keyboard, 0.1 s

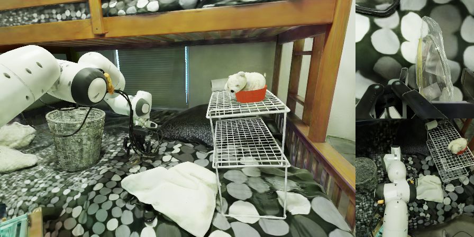R -245 496 933, -20 95 -25, -95 -13 27, 75. Camera 544, -1 30 95, 100 4 0

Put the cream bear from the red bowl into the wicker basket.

> x1
